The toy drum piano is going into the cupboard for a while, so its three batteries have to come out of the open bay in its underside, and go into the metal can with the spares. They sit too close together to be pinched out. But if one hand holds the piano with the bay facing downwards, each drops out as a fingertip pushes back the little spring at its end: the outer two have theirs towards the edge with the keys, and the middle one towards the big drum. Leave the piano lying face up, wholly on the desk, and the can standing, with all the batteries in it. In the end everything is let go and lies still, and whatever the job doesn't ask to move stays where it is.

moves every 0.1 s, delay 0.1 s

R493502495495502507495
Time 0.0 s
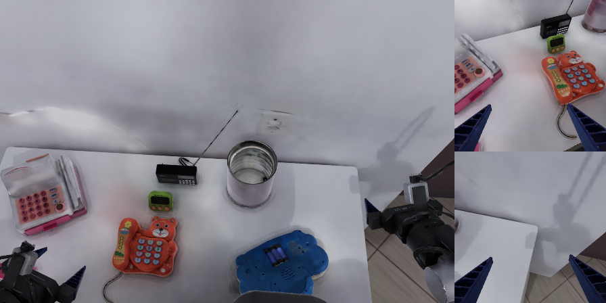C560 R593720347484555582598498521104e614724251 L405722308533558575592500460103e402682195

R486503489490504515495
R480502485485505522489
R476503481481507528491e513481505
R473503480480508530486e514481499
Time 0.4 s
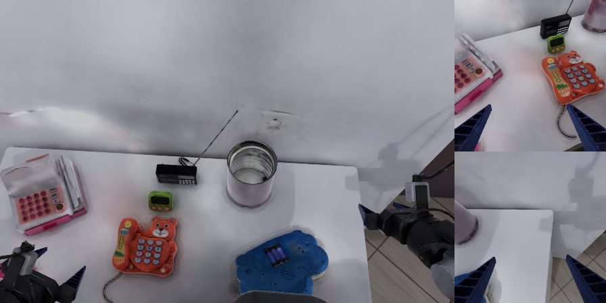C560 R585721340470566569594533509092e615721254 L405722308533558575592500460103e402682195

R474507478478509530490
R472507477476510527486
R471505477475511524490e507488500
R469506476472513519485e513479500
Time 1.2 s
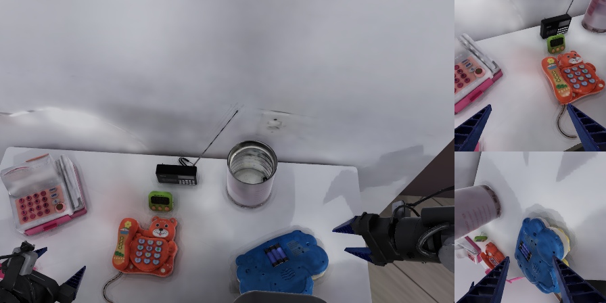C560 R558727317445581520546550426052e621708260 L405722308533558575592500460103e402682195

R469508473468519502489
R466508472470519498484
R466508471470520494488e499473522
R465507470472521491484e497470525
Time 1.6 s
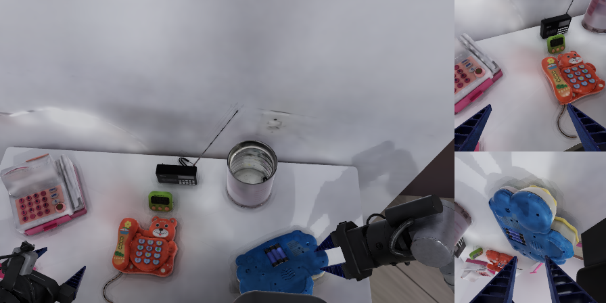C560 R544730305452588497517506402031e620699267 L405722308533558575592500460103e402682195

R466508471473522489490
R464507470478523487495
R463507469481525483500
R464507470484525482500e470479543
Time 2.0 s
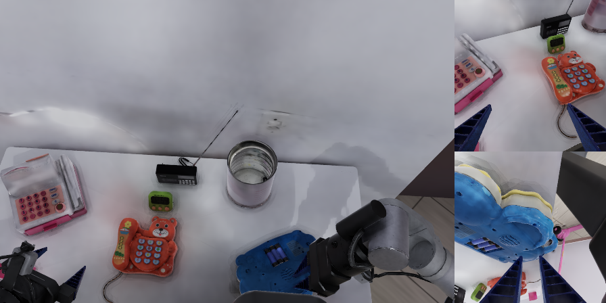C560 R532733294465592484482477404024e614692279 L405722308533558575592500460103e402682195

R466508471486524481500e463477544
R477506479491515486500
R486503487495507492500
R494501495497504497500
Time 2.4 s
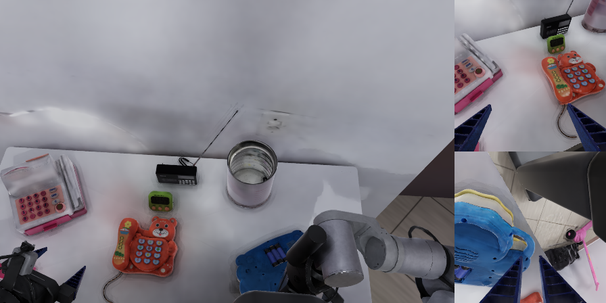C560 R522735285480595477453470417024e604686291 L405722308533558575592500460103e402682195

Re499494501
Re502494499
hold
hold
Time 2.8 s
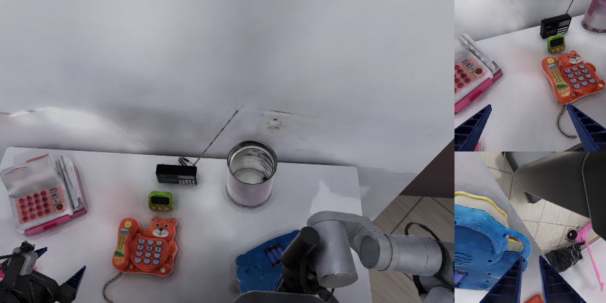C560 R521735284480595476452469418024e602685292 L405722308533558575592500460103e402682195

hold
R499508501
R497515502
R496518499
R496517498500499500500
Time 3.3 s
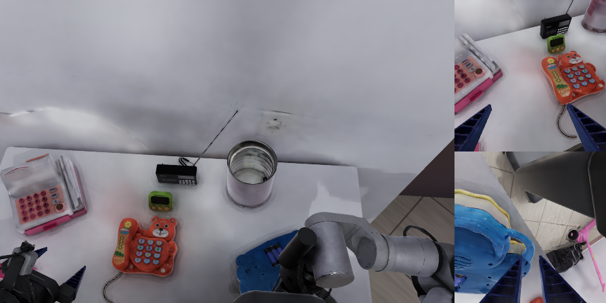C560 R520740285480595477452470418024e602687292 L405722308533558575592500460103e402682195

R497516496
R497514495
R497511496e500502500
R498508497
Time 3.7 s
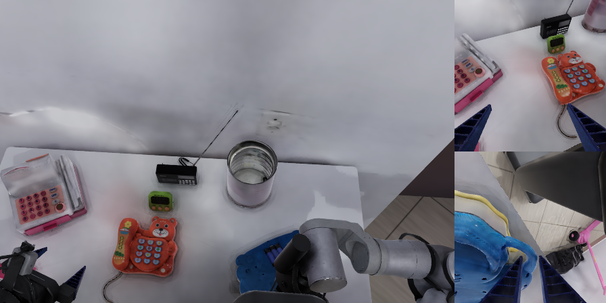C560 R519745284480595476453470417024e601690292 L405722308533558575592500460103e402682195

R500504499
hold
hold
hold
R500501500500500500488
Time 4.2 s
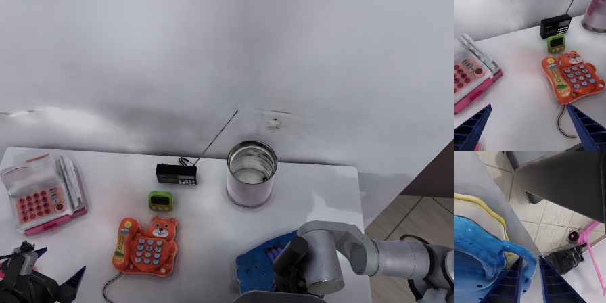C560 R519746284480595477453470417024e601690292 L405722308533558575592500460103e402682195

R500501500500500500488
R500500500500500500494
R500500499500500500495
R500500499500500500495
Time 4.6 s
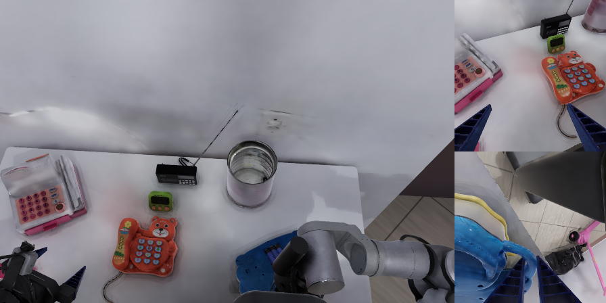C560 R519746284480595477453470417017e601690292 L405722308533558575592500460103e402682195

R500500500500500500495
R504500501500497501483
R508500503501493501490
R515500507504488502490
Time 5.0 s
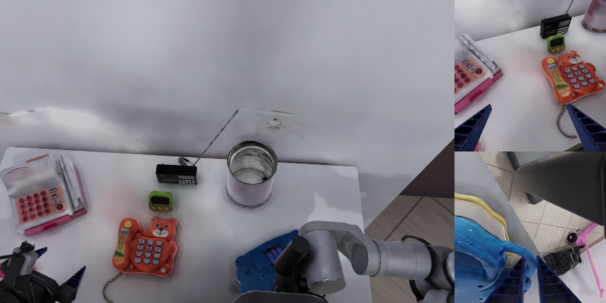C560 R521746284481595476461471413017e604690290 L405722308533558575592500460103e402682195

R521500510506483503490
R524499510506481504490
R523499511505481504490
R522499511505481504490
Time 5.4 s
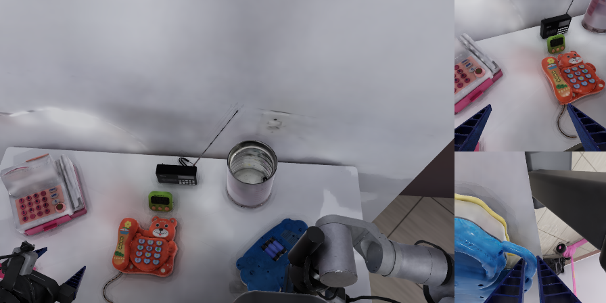C560 R531747288482596478491476403017e610690285 L405722308533558575592500460103e402682195

R520499510506481504490
R518499509506481504490
R517498509506480504490
R516498509506480504490
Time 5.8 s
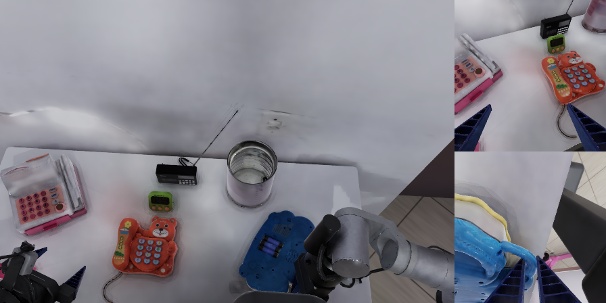C560 R539747291482597481522485404017e614689281 L405722308533558575592500460103e402682195

R516499510506481504490
R515499511506481504490e507492492
R514498513506481504490e506490494
R513498514507480504490
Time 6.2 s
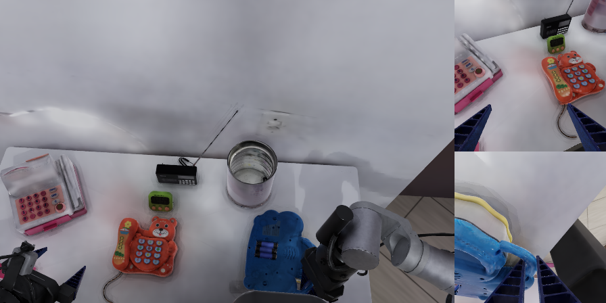C560 R545747295482597483548494412017e616688278 L405722308533558575592500460103e402682195

R513498514507480504490
R513498513506481504490
R513499514506481505490
R510499515506481507490
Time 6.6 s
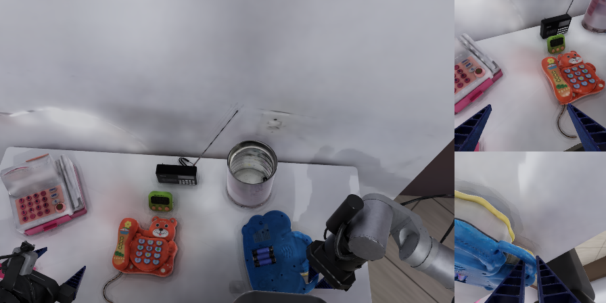C560 R551747301479597486575507434016e618687277 L405722308533558575592500460103e402682195

R508498515506482507490
R506498515505482508490e501496498
R506498515505482509490e501496500
R506498517505482508490
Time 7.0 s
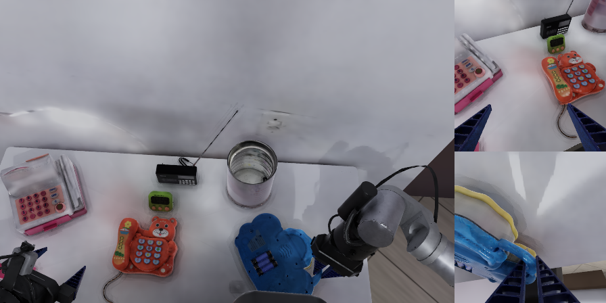C560 R553747306472595486588519457015e618687276 L405722308533558575592500460103e402682195

R506498516505482508490
R504498514504484508490
R503499512504487507490
R501499507502493504509
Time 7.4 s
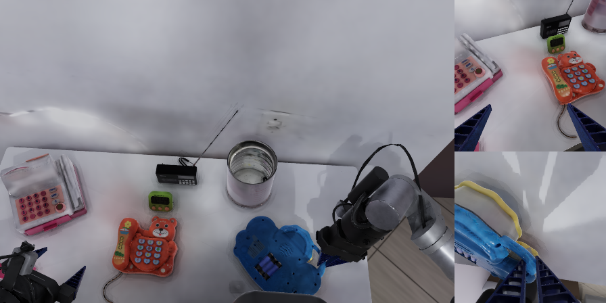C560 R555747312466593484593531481015e618688276 L405722308533558575592500460103e402682195

R500498503501498502500e501492501
R499497502504500505514e508489490
R500498502507502507509
R500499499511504512500
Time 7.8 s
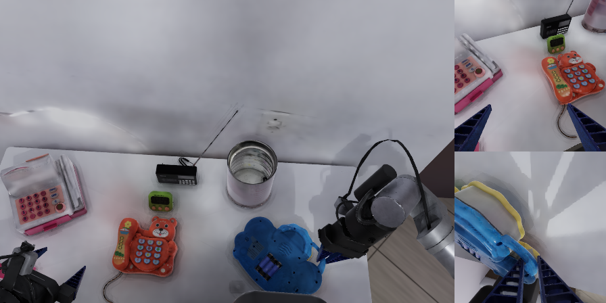C560 R555746313456589491589542483025e622685269 L405722308533558575592500460103e402682195

R499498499515505517500
R501498498515506518500
R501498497515506518500
R502499497515507518500
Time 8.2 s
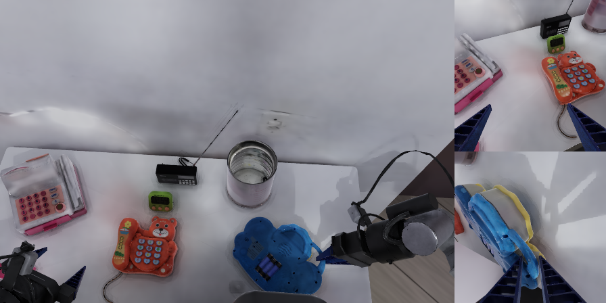C560 R555745313435575512574566489024e629682253 L405722308533558575592500460103e402682195

R502500496515507518500
R502502495515507518500
R502503493514507518500e499532458
R501503493514507519500e494553455
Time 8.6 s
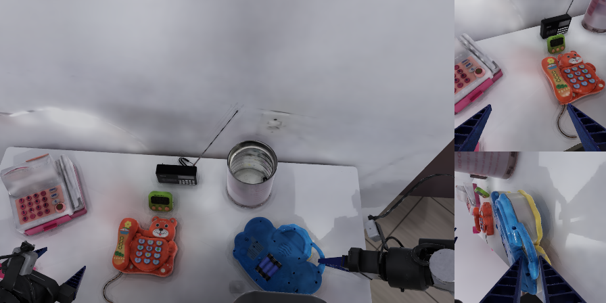C560 R554745311418545534549587502024e630686234 L405722308533558575592500460103e402682195

R502500496515507519500
R502500497511505514500
R502500498507504509500
R501499500503502504500
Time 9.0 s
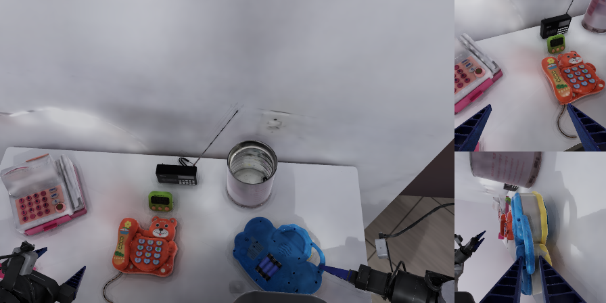C560 R555745309414524544533594512024e627700223 L405722308533558575592500460103e402682195

hold
hold
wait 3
R499499501501495501500
R497499501501490501500
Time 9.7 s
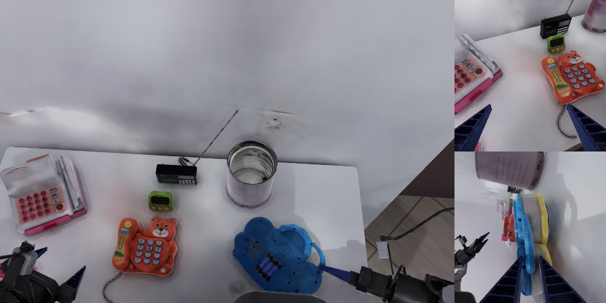C560 R555745309412523542531594513024e627702224 L405722308533558575592500460103e402682195

R495500503501490501500
R493502502500491500500
R493503502500495500500
R494502503
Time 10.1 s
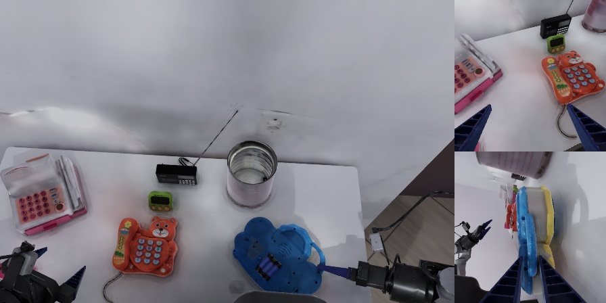C560 R552745310408522531529594518024e627705230 L405722308533558575592500460103e402682195

R496501501
hold
hold
hold
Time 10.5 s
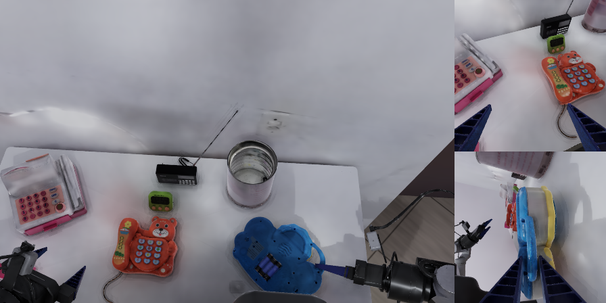C560 R551745310408522531528594518024e627706232 L405722308533558575592500460103e402682195

R499501500500500500494
R499501500500500500494
hold
hold
hold
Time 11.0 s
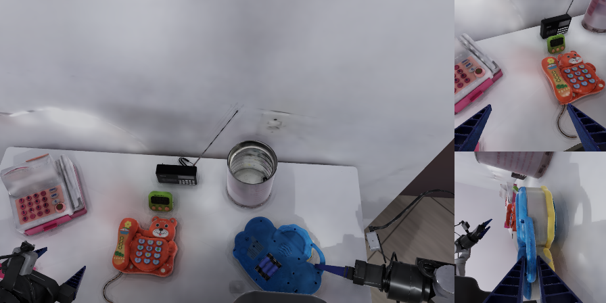C560 R551745310408522531528594518019e627706232 L405722308533558575592500460103e402682195

hold
R500500500500500500488
R501499500500500500488
R502496499500500500489
R502494499500500500489
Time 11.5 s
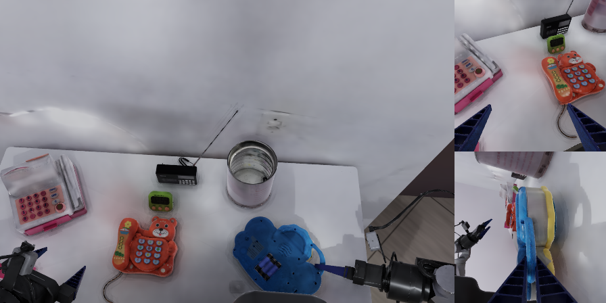C560 R551745310408522531528594518012e627705231 L405722308533558575592500460103e402682195

R504489499500500500489
R505485498 Le500508501
R506483498 Le500509501
R506482498
